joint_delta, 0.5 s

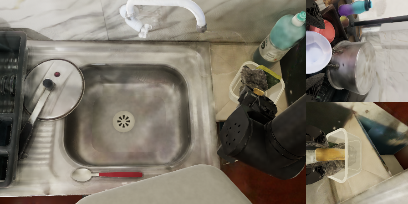R joints -129 -17 166 -146 -18 69 18, 417 -322 244, 55 -39 -74, 57 82 0, 29. L joints 89 36 25 -157 44 -18 66, 218 472 350, 67 67 -32, 70 -71 0, 92. Camera 150 15 992, 31 -5 -95, -2 -100 4

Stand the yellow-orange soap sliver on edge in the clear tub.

R564502493534505526486493
